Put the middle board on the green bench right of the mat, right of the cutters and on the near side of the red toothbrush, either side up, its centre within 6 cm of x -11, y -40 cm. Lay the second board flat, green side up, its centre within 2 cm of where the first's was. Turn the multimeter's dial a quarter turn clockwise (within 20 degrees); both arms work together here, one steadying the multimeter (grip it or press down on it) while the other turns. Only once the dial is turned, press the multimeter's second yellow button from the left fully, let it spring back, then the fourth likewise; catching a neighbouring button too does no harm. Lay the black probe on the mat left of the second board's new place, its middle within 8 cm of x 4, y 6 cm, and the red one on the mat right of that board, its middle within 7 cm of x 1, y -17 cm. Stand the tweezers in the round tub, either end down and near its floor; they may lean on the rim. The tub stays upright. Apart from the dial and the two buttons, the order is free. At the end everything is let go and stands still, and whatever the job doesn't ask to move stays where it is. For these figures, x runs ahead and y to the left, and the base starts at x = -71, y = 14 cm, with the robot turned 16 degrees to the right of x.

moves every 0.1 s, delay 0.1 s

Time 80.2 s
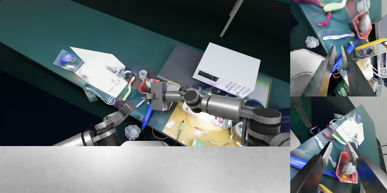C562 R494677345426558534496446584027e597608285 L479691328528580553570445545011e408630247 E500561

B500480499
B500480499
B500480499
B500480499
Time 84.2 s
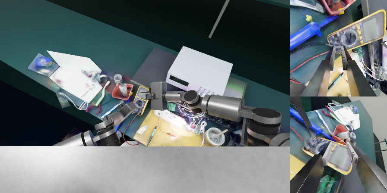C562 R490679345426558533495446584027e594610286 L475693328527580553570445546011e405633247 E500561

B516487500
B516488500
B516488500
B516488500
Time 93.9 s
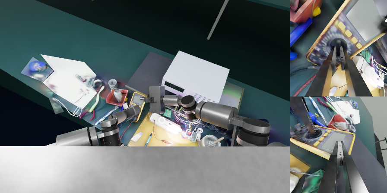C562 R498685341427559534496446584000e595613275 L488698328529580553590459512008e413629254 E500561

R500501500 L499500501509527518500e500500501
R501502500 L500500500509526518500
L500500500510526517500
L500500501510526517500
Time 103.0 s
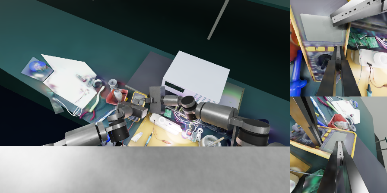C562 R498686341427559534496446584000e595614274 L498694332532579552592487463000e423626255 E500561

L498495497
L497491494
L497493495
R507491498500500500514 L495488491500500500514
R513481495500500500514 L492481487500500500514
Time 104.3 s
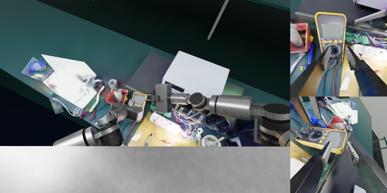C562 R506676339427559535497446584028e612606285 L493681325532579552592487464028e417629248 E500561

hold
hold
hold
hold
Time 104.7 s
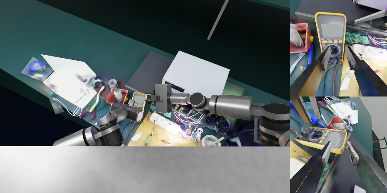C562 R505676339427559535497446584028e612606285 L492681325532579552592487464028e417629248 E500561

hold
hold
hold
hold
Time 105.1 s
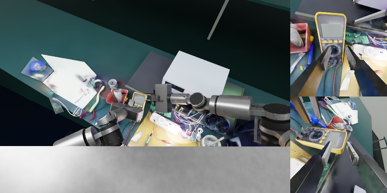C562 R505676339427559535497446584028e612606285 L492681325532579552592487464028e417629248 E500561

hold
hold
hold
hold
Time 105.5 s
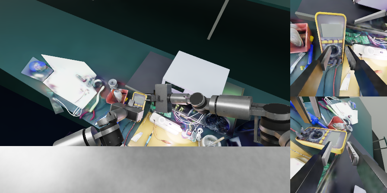C562 R505676339427559535497446584028e612606285 L492681325532579552592487464028e417629248 E500561

done
